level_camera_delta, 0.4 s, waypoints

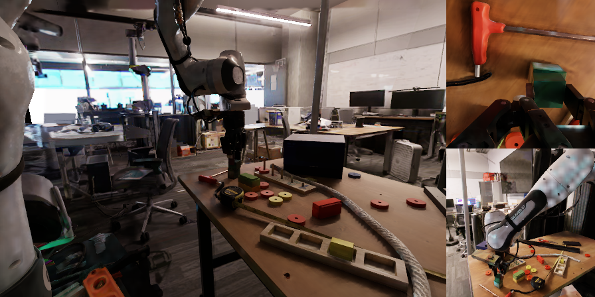R 33 192 730, 0 100 1, 53 -1 85, 34. Camera 255, -1 20 98, 100 3 0

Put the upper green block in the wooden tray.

R499500500499500500466
